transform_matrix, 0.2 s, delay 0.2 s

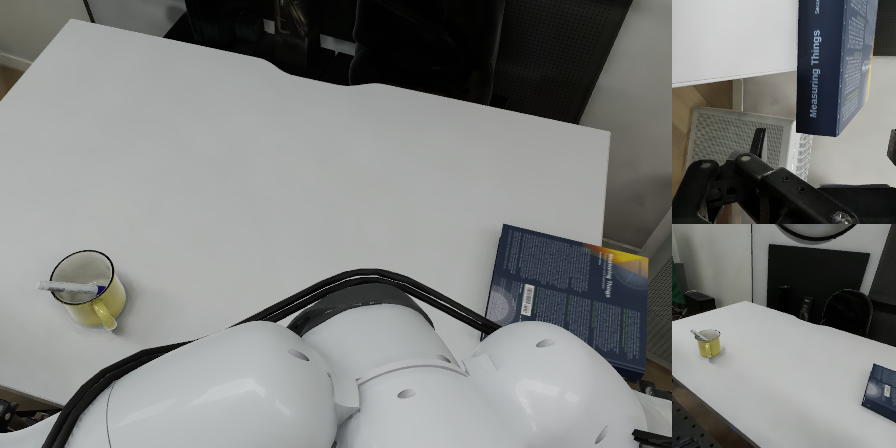R 470 -563 51, 88 12 -46, 46 1 89, 89. Camera 53 -264 931, 54 18 -82, 31 -95 0
matrix: -0.111 0.459 0.881 0.470 0.993 0.013 0.119 -0.563 0.043 0.888 -0.457 0.051; gripper: 0.089

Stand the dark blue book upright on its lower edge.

matrix: -0.124 0.454 0.882 0.510 0.991 0.015 0.131 -0.562 0.047 0.891 -0.452 0.041
